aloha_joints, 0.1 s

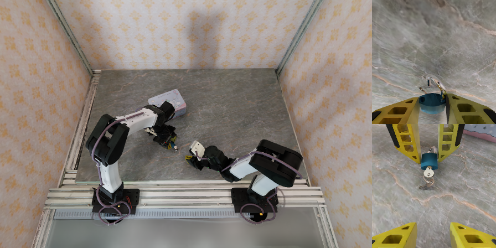R joints 56 90 12 47 1 0, 189 -22 42, 48 71 -51, 83 -56 0, 28. L joints -30 107 67 -48 21 -90, 244 71 40, -17 -31 -94, 83 -55 3, 23. Camera -162 6 963, 49 -1 -87, -1 -100 1
[-0.531, 1.868, 1.171, -0.836, 0.361, -1.572, 0.25, 0.983, 1.568, 0.217, 0.823, 0.012, 0.003, 0.30]

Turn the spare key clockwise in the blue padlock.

[-0.526, 1.932, 1.169, -0.830, 0.425, -1.550, 0.00, 1.008, 1.652, 0.257, 0.887, 0.043, 0.030, 0.31]
